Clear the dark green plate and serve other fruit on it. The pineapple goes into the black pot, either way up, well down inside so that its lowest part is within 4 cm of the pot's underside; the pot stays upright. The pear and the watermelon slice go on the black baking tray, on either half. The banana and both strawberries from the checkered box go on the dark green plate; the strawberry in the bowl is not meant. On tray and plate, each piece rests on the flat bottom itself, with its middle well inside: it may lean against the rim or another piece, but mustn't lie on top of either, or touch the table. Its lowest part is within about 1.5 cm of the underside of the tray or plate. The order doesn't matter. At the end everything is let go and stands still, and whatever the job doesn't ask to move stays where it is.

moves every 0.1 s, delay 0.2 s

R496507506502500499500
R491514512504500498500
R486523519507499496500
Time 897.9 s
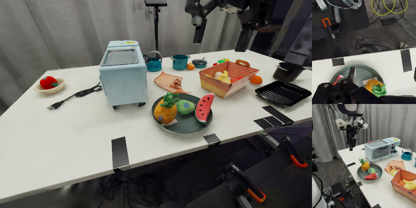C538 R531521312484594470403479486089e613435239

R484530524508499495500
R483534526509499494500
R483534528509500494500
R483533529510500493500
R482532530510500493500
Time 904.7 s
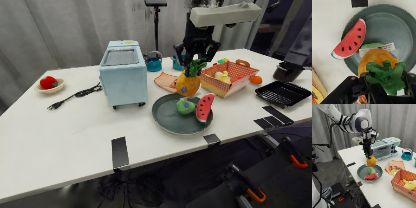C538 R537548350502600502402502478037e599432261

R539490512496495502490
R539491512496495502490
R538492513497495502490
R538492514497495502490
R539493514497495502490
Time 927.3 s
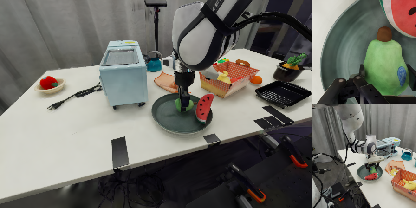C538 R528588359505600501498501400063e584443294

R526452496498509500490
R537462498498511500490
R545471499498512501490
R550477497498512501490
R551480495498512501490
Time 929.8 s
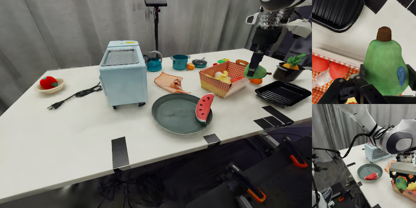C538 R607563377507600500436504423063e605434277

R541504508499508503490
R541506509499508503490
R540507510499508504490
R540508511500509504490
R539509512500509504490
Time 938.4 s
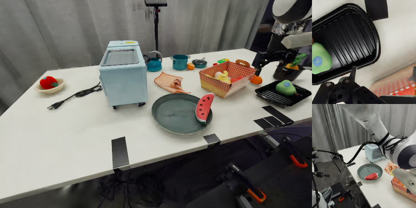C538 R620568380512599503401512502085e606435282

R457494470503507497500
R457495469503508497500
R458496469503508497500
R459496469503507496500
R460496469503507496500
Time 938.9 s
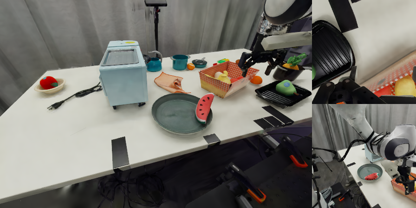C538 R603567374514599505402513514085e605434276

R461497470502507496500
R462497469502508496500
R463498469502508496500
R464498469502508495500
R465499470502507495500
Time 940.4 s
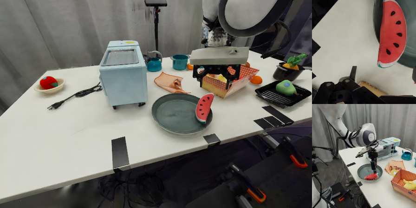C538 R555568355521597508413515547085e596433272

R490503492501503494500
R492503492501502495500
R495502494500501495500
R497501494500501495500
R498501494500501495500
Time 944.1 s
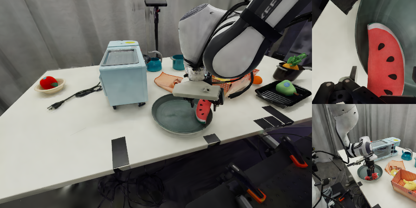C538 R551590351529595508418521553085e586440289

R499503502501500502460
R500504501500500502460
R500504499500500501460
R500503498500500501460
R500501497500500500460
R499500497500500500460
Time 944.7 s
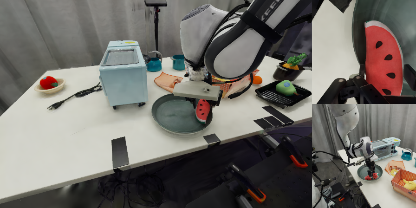C538 R551591352528596508417520553054e586440289

R499500497500500500460
R500500497500500500460
R501488498499500500460
R502475498499499501490
R508456500496496503490
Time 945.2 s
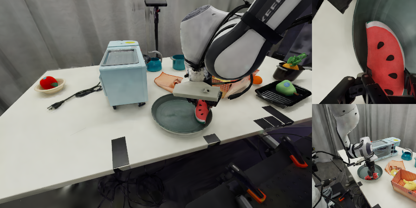C538 R551591352528596509417519553045e587440288

R514439501494493504490
R524435504493492505490
R531438503494492505490
R537449502494492505490
R540459502493492505490
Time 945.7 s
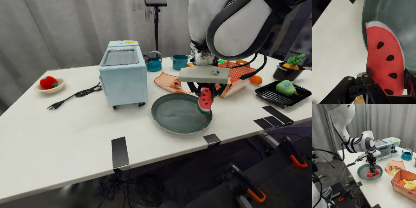C538 R556574355522597506413517547045e594435278

R543468503492492506490
R543474504492491506490
R544479505492491506490
R543482505492491507490
R543486505492492507490
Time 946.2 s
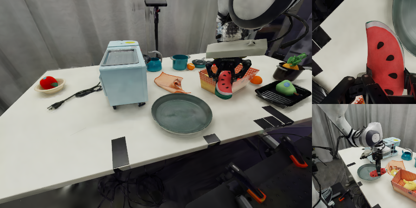C538 R571565359518598502409516538045e600433269

R542488506492492507490
R542491507493492507490
R541492508493492508490
R541494510492492508490
R540495512492491508490
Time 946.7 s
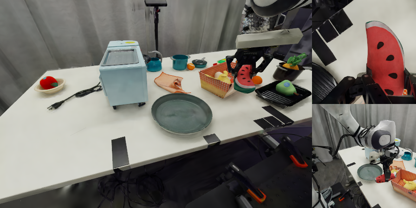C538 R589564362513599497405513530044e604432269

R540497515492491508490
R539500517492491508490
R539503518492492508490
R539505519492492508490
R539507520492492508490
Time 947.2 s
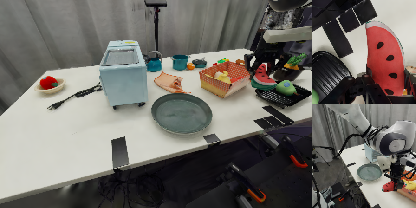C538 R607565365507599491402508521044e606433272

R539508521492491508490
R539509521492491508490
R540510522493492508490
R539512522493492508490
R539513523493492508490
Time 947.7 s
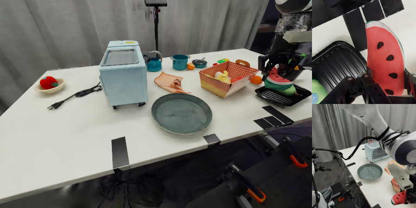C538 R625569370501599483401503511044e608436284

R526508519494493507490
R523508519495493507490
R519507518495494507490
R518506517496494507490
R514503515497495506490
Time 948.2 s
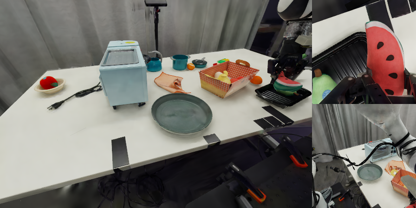C538 R636574373499598478400500505044e609440294

R512502515497496506490
R509501514497496506490
R508500513498497505490
R507500513498497505490
R506499512499497505490
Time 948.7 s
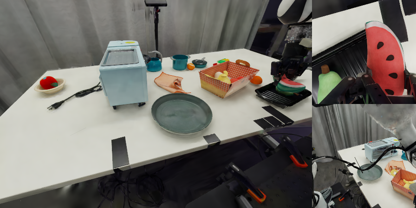C538 R643577375497597475400497501044e611443300

R505499511499497505490
R505498511499498505490
R504498511499498505490
R502497510499498505490
R500496510499498505490
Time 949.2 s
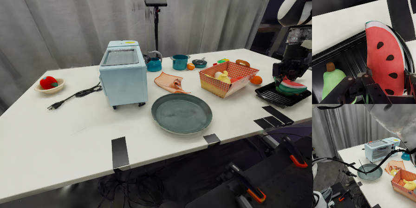C538 R646579376497596473400496499044e612445303

R498495509499498505490
R497494509500499504490
R496493509500499504490
R496493508500499504490
R497494507500499503490
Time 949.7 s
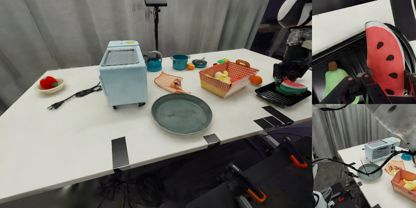C538 R646579377495596473400494499044e612446305

R498497505
R499499503
hold
hold
hold
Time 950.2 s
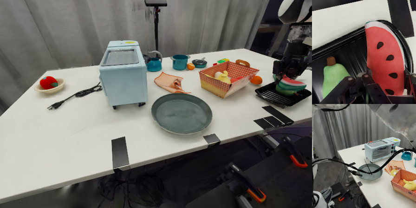C538 R646578379493596473400492498044e612447305

hold
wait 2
R499507500499498496490
R498514502497495492490
R498522502497495491490
R501527503498496491490
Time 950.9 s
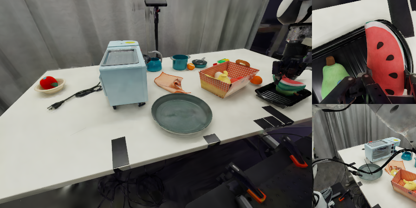C538 R645580379495596471400493496044e611448307

R505529503499498493490
R508529502500499494490
R510524502501500495490
R508520503501500496490
R507513503501500496490
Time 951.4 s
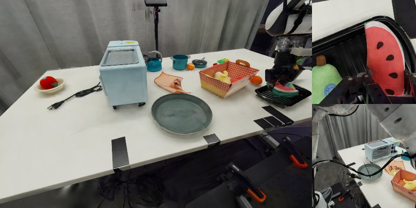C538 R644588378499595469400497493044e610451311

R505508504501501497490
R505504504502501497490
R504502504502501497490
R504502504502501497490
R504502503
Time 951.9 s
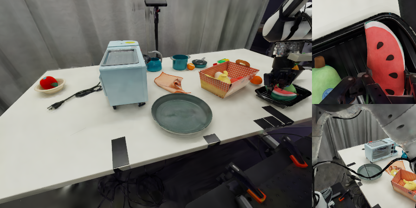C538 R645591378500595469400498493044e610453313

R503503502501500498518
R502503500500500498518
R501503499500500499518
R501502499500500499511
R501490503
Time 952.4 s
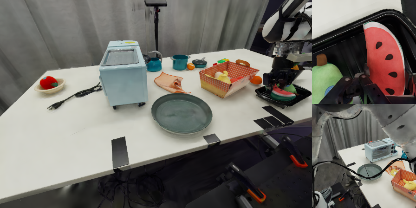C538 R645592379502595470400500494061e609453313

R500480506
R498464511501499500500
R496450512501499500500
R488447512503498499500
R480448510504498498500
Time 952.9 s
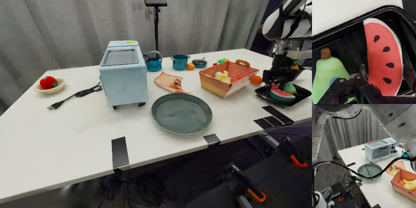C538 R646587383503596472400501494062e609452312

R470457507505498497500
R462465505505497497500
R457474502505497497505
R456480500505497497505
R456484499506497497500
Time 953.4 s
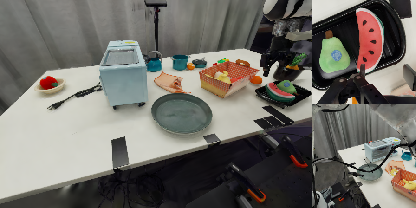C538 R637572391506598479400505491063e607446305

R457487500507497497500
R456490500508497497500
R456492500508497497500
R456494500508497497500
R456495500508497497500
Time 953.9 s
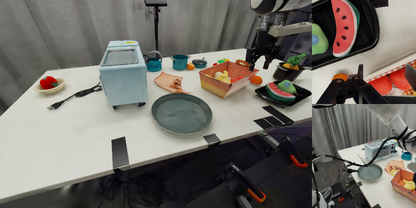C538 R621567395511599488401509489067e603443300

R457497500508498497500
R458499500507498497500
R471499497505498498500
R474501497505498498500
R478502497505498498500
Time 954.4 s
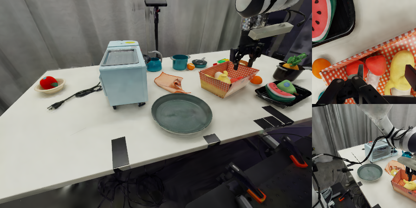C538 R604567399515599497402514487067e599442298

R478502497505498498500
R482502496504498498500
R484502496503498499500
R487503496
R489503496502499499500
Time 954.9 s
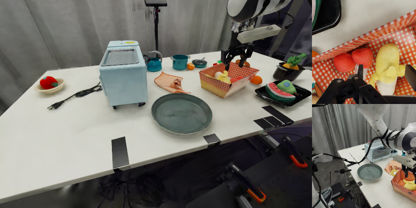C538 R597568401517599503402517486067e597442297

R490504496
R490505497502499498500
R490506497
R490506497502499498500
R492506497
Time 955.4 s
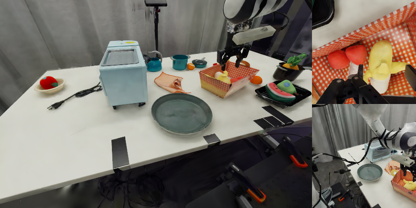C538 R593569401517598505403518486067e596442298

R495505497
R498503496
R500503496
R500502496
R500502496
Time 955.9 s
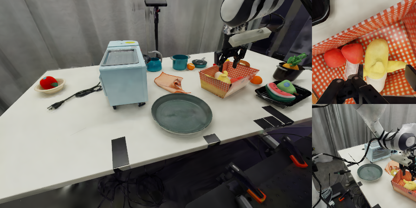C538 R591569402518598506403519486067e595443298

R500502496
R499501496
R499500497
R499499498
R500498498
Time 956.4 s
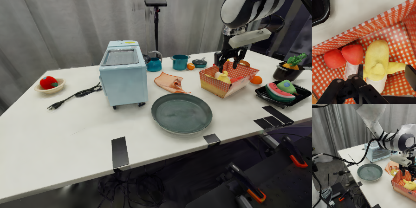C538 R591570401519598506403519486067e595443298

R500498499
R500498499
R500498499
R500498499
R500498499
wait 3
